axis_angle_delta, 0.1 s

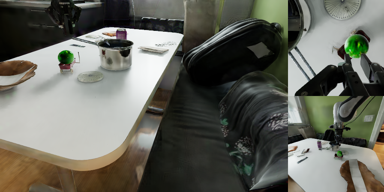R 641 205 169, 0 -1 -100, -100 8 0, 24. Camera 261 -506 314, 67 55 -50, 64 -76 3

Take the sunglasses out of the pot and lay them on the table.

position: 4.5 -1.4 -0.8; rotation: -0.38 -0.03 0.92 18.4; gripper: 2.4
